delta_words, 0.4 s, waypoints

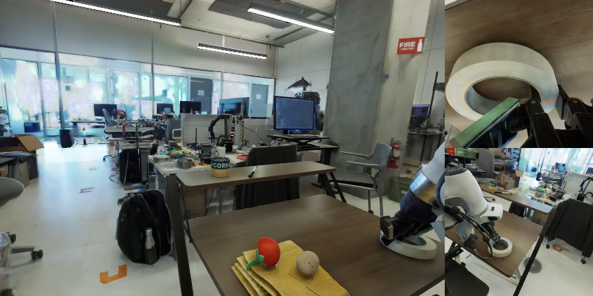R 453 319 522, -6 90 44, -99 0 -12, 22. Camera 341, 1 17 99, 100 -3 0

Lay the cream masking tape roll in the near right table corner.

R right 3 near 4 tipaway 1 open 24
